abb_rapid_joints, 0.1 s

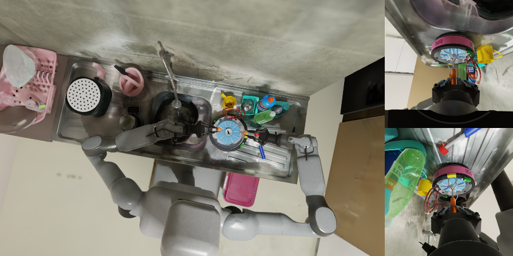R joints 46 8 -101 88 -119 -14 68, 400 -257 182, 5 86 -51, -100 6 0, 18. L joints 17 -41 41 -114 131 -16 -19, 388 -105 179, 18 -91 -37, 98 21 -2, 18. Camera 263 3 1490, 8 2 -100, 20 -98 0
T_ROB_R: MoveAbsJ [46.2,8.3,-101.1,87.6,-118.8,-14.2,68.2], vmax, fine, tool0;
T_ROB_R: g_MoveTo 17.9;
T_ROB_L: MoveAbsJ [17.1,-41.1,41.0,-113.5,131.4,-16.1,-18.7], vmax, fine, tool0;
T_ROB_L: g_MoveTo 17.8;

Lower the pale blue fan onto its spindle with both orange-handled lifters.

T_ROB_R: MoveAbsJ [46.1,8.4,-101.2,87.7,-118.9,-14.3,68.1], vmax, fine, tool0;
T_ROB_R: g_MoveTo 0.0;
T_ROB_L: MoveAbsJ [17.3,-41.3,41.1,-113.5,131.5,-16.0,-18.5], vmax, fine, tool0;
T_ROB_L: g_MoveTo 4.2;
